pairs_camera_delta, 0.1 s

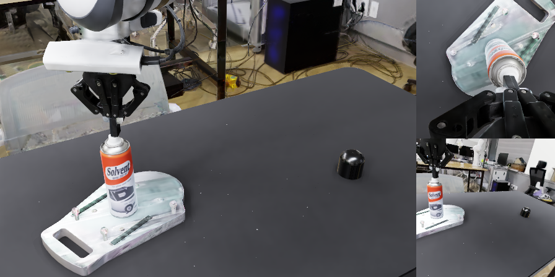R -157 -17 799, -1 85 53, -99 -6 8, 1. Camera 611, 0 -84 -54

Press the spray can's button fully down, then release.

position x=+19 y=-25 z=-12 rotation rx=+0.2 ry=+0.3 rz=-0.5 grip=+15
